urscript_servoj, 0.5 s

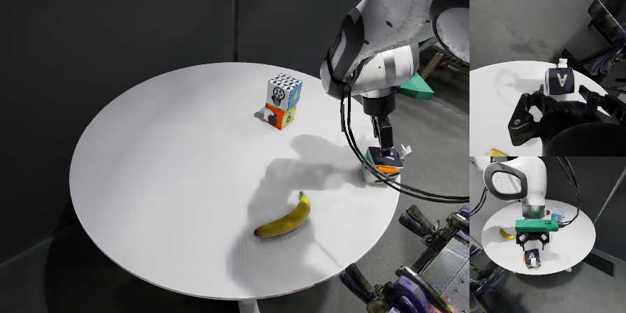R joints 31 53 -50 -120 36 132 -85, 442 -226 103, -34 -13 -93, -66 74 13, 84. Camera 215 473 679, 55 -45 -70, -64 -77 1
servoj([0.5404, 0.9206, -0.8807, -2.0867, 0.6323, 2.3016, -1.4827])
rq_move(0)

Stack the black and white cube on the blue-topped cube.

servoj([0.5132, 0.9353, -0.8550, -2.0738, 0.6338, 2.3135, -1.4740])
